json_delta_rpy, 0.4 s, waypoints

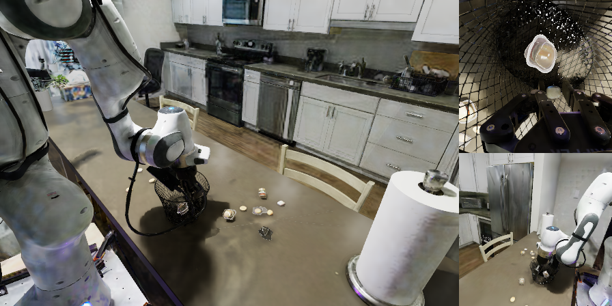R 407 83 23, 17 0 -99, 2 100 0, 32. Camera -11 -507 590, 63 62 -47, 72 -70 4

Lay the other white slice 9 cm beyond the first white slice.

{"arm": {"position": {"x": 7.1, "y": 1.0, "z": -6.3}, "rotation": {"roll": 0.1, "pitch": -0.3, "yaw": 0.1}}}
